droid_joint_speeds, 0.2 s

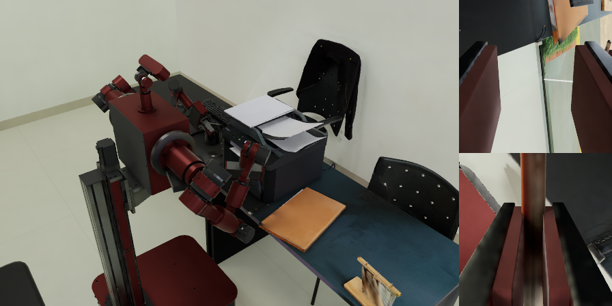R joints 127 -99 -99 -110 19 131 -23, 359 -119 168, 19 33 -93, 78 -62 -6, 5. L joints -118 -109 64 -120 -50 135 -24, 434 248 239, 14 -86 -48, -9 -50 86, 24. Camera -544 -1269 1334, 48 67 -56, 81 -59 0

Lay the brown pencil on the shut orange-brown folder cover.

[0.09, 0.35, 0.39, 0.09, -0.03, 0.23, 0.08, 1.00, -0.49, 0.49, 0.34, 0.58, 0.53, 0.05, -0.44, 0.75]
